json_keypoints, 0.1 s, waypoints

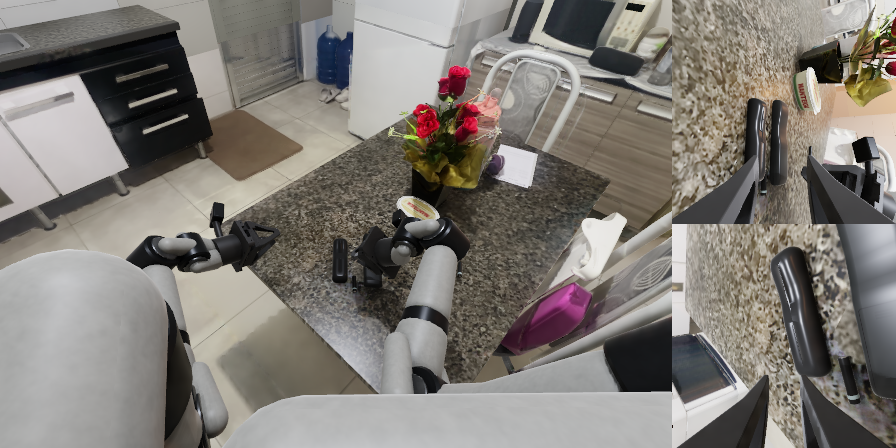R 536 -1 89, 45 54 -71, -27 -67 -69, 20. L 556 191 132, 61 -71 -34, 0 -43 90, 30. Base. Camera 67 60 685, 69 -1 -72, -1 -100 1
{"right": {"points": [481.6, -65.8, 174.1, 541.2, 12.8, 102.9, 530.7, -13.9, 75.6]}, "left": {"points": [482.9, 277.3, 172.9, 556.3, 180.7, 155.0, 556.5, 202.3, 109.7]}, "base": [0.0, 0.0, 0.000]}

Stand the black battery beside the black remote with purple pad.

{"right": {"points": [482.8, -60.5, 175.7, 539.7, 15.1, 99.3, 529.5, -13.8, 73.6]}, "left": {"points": [483.8, 277.3, 172.4, 557.2, 180.4, 155.0, 557.4, 202.7, 108.3]}, "base": [0.4, -0.5, -0.001]}
